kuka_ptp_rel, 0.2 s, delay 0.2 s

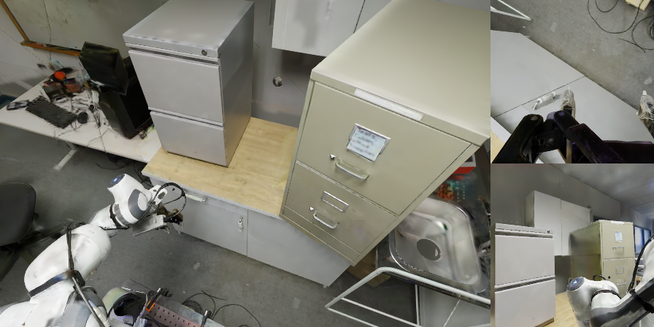R joints 6 -14 22 -142 -23 121 10, 411 116 97, 11 -40 -91, -48 78 -40, 62. Camera 96 -345 1110, 58 25 -77, 40 -92 0

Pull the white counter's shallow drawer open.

PTP_REL {A1 0.66, A2 4.31, A3 1.36, A4 1.69, A5 -7.31, A6 0.11, A7 4.51}
